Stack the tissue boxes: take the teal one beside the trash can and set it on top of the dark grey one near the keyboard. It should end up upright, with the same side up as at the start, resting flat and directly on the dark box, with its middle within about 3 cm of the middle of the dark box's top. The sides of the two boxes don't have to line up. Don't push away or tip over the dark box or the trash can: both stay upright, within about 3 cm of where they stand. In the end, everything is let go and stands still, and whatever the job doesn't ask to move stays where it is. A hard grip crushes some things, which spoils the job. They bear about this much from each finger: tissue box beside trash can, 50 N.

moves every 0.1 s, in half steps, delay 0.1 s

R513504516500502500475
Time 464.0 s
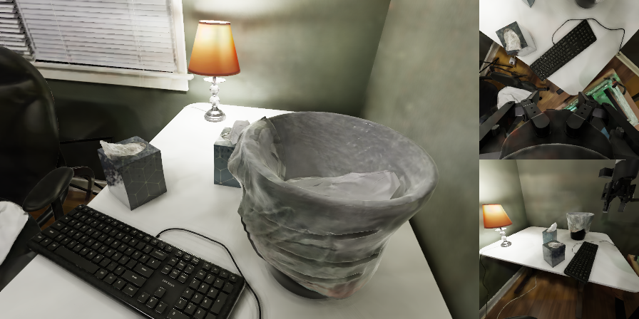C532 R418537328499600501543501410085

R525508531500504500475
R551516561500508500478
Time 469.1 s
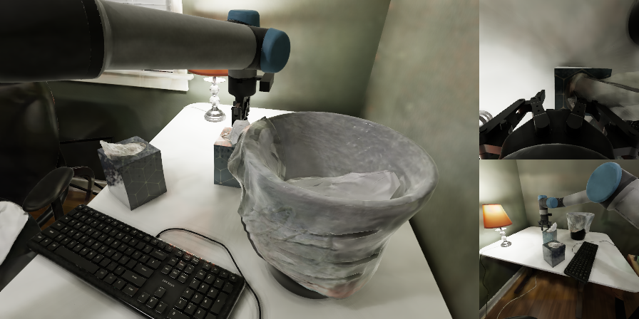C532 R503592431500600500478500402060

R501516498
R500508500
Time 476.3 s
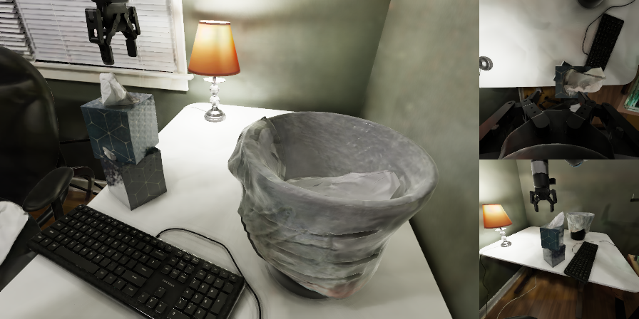C532 R435538410499600499478498402085

R500476500
R499488497
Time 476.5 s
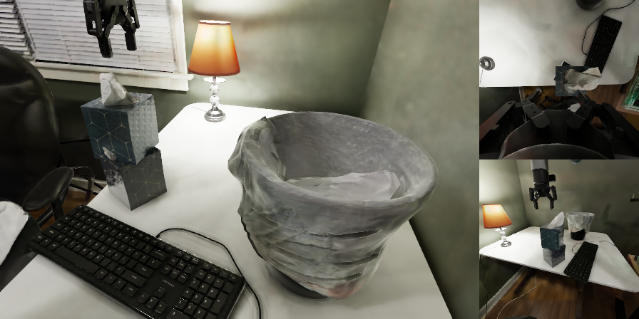C532 R435536410499600499478499402085

R499488497
R500488500
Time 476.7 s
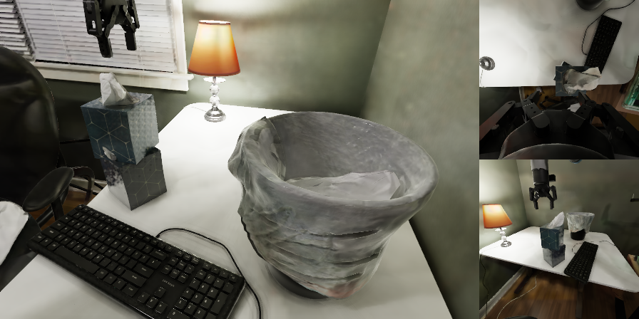C532 R435536410499600499478499402085

R500492500
R500496500
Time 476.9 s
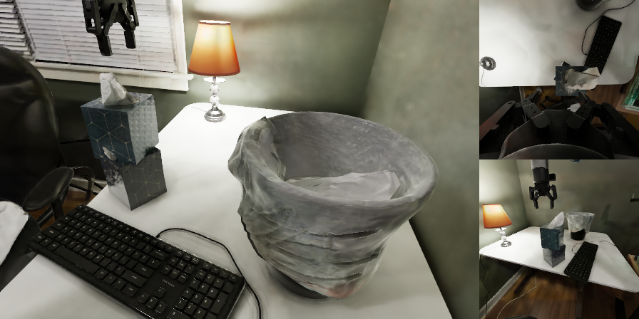C532 R435535410499600499478499402085

hold
hold
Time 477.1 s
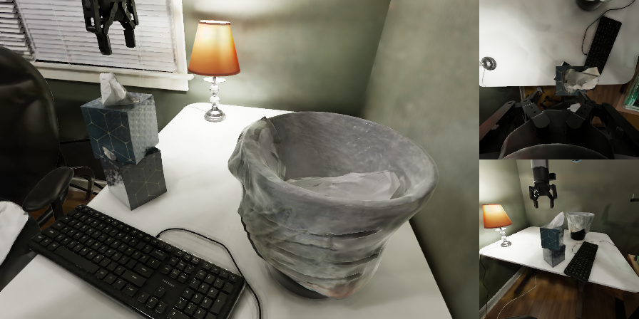C532 R435534410499600499478499402085

hold
hold
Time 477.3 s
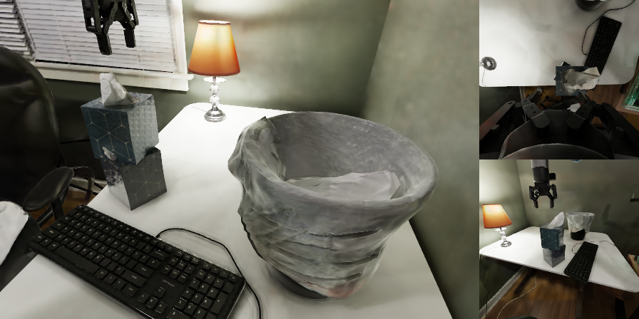C532 R435534410499600499478499402085

hold
hold
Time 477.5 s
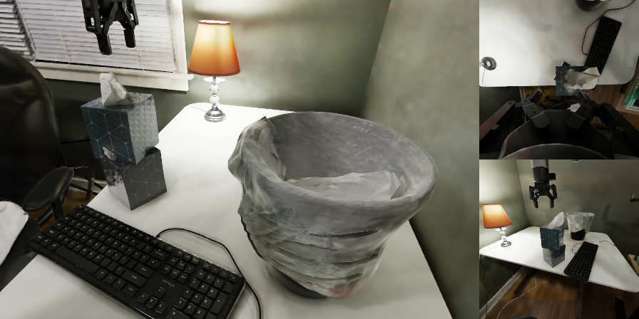C532 R435534410499600499478499402085

hold
hold
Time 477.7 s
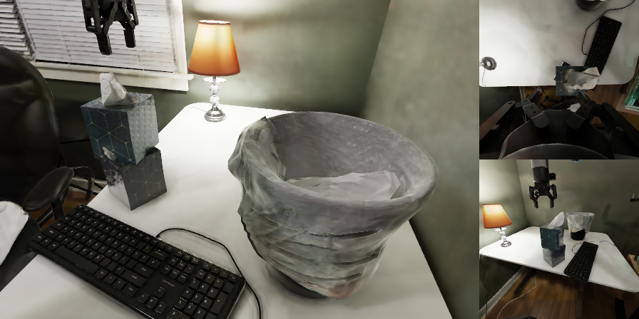C532 R435534410499600499478499402085

hold
hold
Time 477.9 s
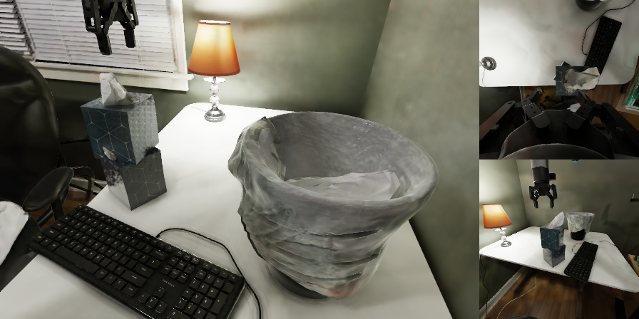C532 R435534410499600499478499402085

hold
hold
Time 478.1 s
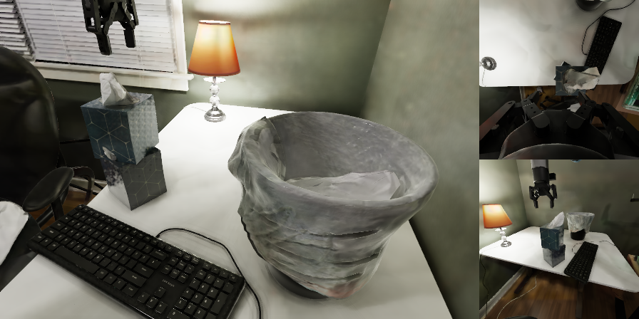C532 R435534410499600499478499402085

done
